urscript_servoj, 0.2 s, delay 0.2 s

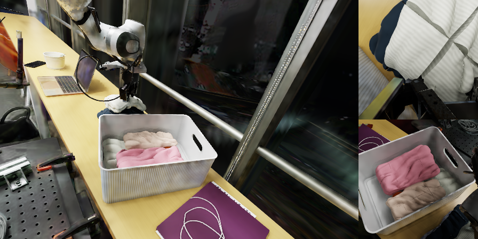R joints 23 40 4 -89 -5 127 77, 623 305 145, -2 -3 -100, 74 67 -3, 50. Camera 292 -411 548, 60 63 -49, 78 -58 21
servoj([0.3983, 0.6983, 0.0720, -1.5618, -0.0854, 2.2158, 1.3421])
rq_move(112)

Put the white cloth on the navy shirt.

servoj([0.3785, 0.7138, 0.0722, -1.6101, -0.0771, 2.3071, 1.3259])
rq_move(225)
